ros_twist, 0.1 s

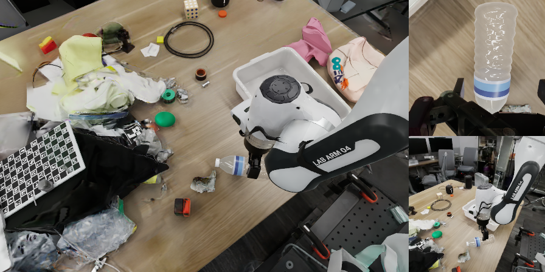R 446 122 103, -1 2 -100, -68 73 2, 84. Camera 310 406 826, 35 -28 -89, -62 -78 0

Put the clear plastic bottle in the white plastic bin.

twist: {linear: {x: -0.009, y: -0.002, z: -0.028}, angular: {x: 0.00, y: 0.00, z: 0.00}}
gripper: {position: 0.084}
